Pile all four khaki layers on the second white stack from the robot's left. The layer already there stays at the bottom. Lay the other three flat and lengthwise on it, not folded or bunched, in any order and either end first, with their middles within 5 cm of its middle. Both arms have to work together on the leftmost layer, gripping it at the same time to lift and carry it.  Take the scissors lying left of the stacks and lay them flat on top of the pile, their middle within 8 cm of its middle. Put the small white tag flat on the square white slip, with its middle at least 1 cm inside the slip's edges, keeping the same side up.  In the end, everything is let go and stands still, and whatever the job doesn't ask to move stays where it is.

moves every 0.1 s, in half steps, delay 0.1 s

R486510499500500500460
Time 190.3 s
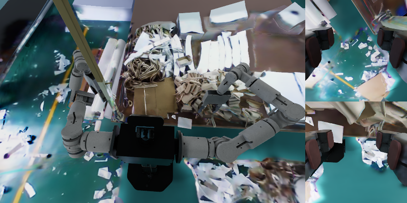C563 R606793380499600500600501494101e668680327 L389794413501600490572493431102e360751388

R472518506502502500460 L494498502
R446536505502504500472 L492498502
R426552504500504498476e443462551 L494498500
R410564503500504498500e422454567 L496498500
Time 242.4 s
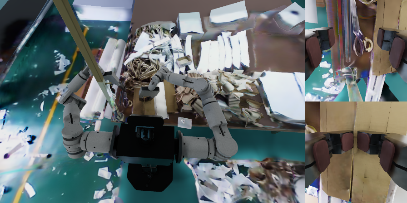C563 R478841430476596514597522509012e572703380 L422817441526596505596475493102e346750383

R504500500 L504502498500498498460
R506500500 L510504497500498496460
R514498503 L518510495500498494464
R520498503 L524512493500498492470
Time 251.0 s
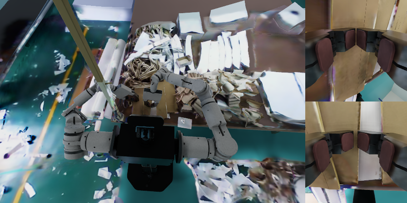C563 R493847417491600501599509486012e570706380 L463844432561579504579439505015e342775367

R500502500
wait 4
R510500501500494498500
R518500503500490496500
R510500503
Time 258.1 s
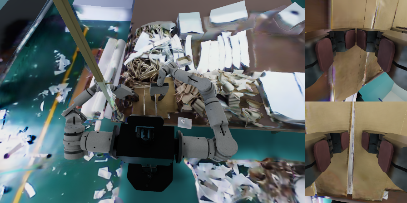C563 R508845434492600506600507506037e579706382 L463844432561579504579439505015e342775367

R500506500500500500487
R500504500
R502504498
R502504498500500500490
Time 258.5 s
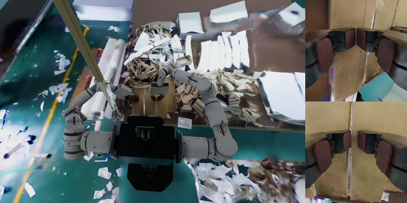C563 R508846434492600506600507506022e579707382 L463844432561579504579439505015e342775367

R500504500500500500490
R508508500
R504504500
hold
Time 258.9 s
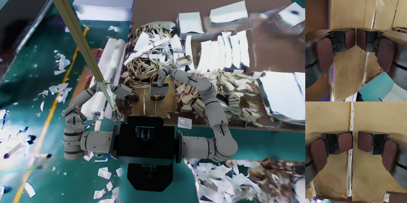C563 R508846434492600506600507506011e579707382 L463844432561579504579439505015e342775367

hold
hold
hold
hold
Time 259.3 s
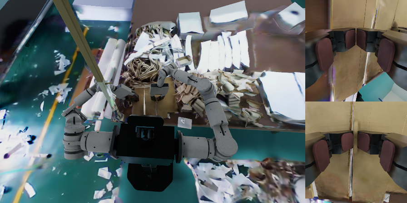C563 R508846434492600506600507506012e579707382 L463844432561579504579439505015e342775367

hold
R500496500500500502500
R500492500500500504500
R502484500498500508500
R504478500499498512500
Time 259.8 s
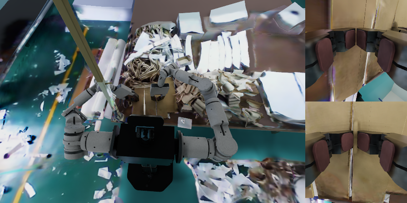C563 R508846434490599506599510506012e582707382 L463844432561579504579439505015e342775367

R504470502501500516500
R504466502501500516500
R506462502501500518500
R506462502499500520500
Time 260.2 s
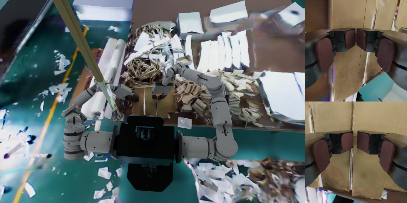C563 R509840434479598506598521507013e595704382 L463844432561579504579439505015e342775367

R508462504499500518500e561478488
R504464502501500516500e551476487
R510470503501500514500
R506474502499500514500
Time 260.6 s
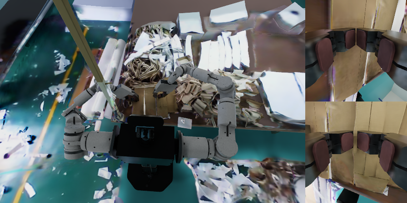C563 R509831434466594506594534508013e608700381 L463844432561579504579439505015e342775367

R502482500500500508500
R502488500500500506500e510484493
R502496500e502486496
R506500504
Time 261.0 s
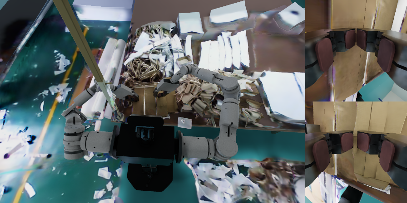C563 R509828434459591505591541508013e614700379 L463844432561579504579439505015e342775367

hold
hold
hold
R500496500
R500492500
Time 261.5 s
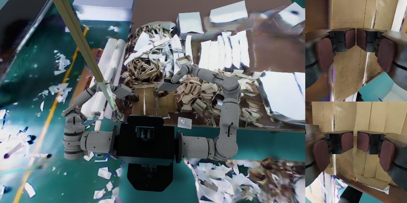C563 R509828434459591505591540508013e614699379 L463844432561579504579439505015e342775367

R500486500
R500482500
R500482500
R500482502e492476494
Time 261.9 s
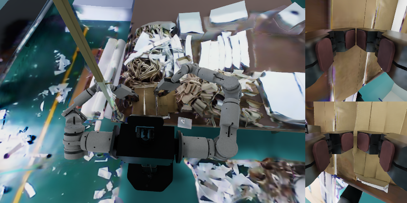C563 R510825434459591506591540508013e614697378 L463844432561579504579439505015e342775367

R500484502e490478495
R504490502
R500494500
hold
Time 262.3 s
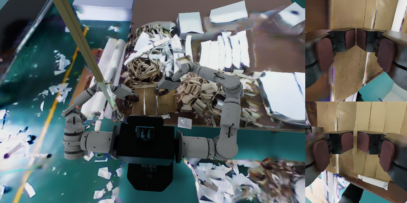C563 R510822435459591506591540507013e614694377 L463844432561579504579439505015e342775367

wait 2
R498502500
R498504500
R496508498
R492510498
R492508498
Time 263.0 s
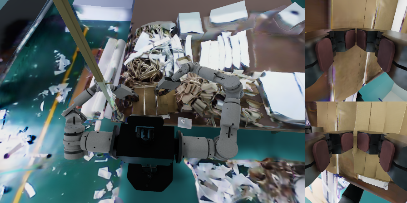C563 R510822435459591506591540507013e614694377 L463844432561579504579439505015e342775367

R492506498
R490502501
R490498499500500498500
R488496499
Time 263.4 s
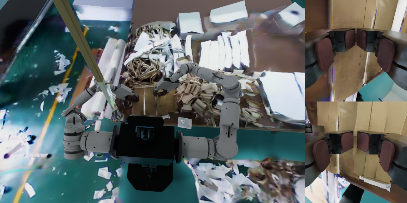C563 R508823434459591505591540508013e612694378 L463844432561579504579439505015e342775367

R484494501500500496500
R484492499e466486500
R482490499500500496500
R486492501500500494500
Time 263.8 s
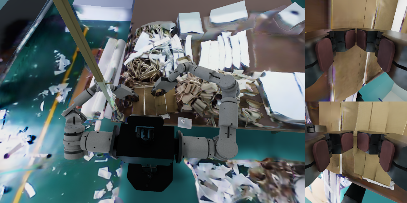C563 R504822434462592505592538507012e606692378 L463844432561579504579439505015e342775367

R484490499500500494500
R486490499
R488492501500498496500
R492496500
